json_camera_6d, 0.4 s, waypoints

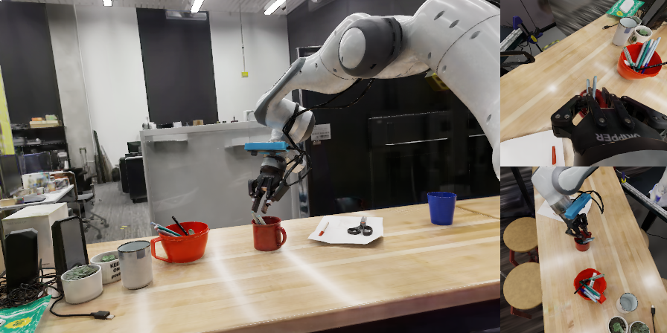R 27 120 916, -33 83 -45, -82 -1 57, 25. Camera 354, -7 -99 -12
{"arm": {"position": [0.027, 0.120, 0.916], "rotation": [-0.467, -0.560, -0.684, -0.822, -0.011, 0.570], "gripper": 0.025}}

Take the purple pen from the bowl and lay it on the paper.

{"arm": {"position": [0.027, 0.082, 0.921], "rotation": [-0.264, -0.398, -0.879, -0.943, -0.085, 0.322], "gripper": 0.030}}
